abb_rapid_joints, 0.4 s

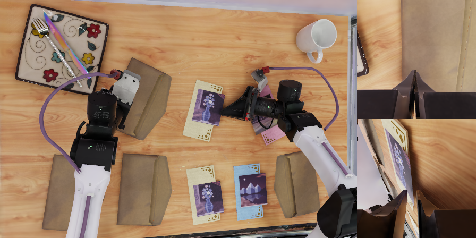R joints 7 135 89 -14 -53 35, 453 -100 16, 19 83 -52, -13 -51 -85, 16. L joints -7 114 80 -21 11 13, 470 225 56, 54 -25 -80, -40 -92 2, 0. Camera 448 204 857, -2 -18 -98, 1 -98 18
T_ROB_R: MoveAbsJ [7.2,135.3,89.5,-14.4,-53.4,35.5], vmax, fine, tool0;
T_ROB_R: g_MoveTo 15.7;
T_ROB_L: MoveAbsJ [-6.7,113.8,80.2,-20.6,10.8,13.0], vmax, fine, tool0;
T_ROB_L: g_MoveTo 0.0;

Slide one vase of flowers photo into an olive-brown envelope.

T_ROB_R: MoveAbsJ [7.7,135.2,89.8,-13.8,-53.2,36.1], vmax, fine, tool0;
T_ROB_R: g_MoveTo 15.4;
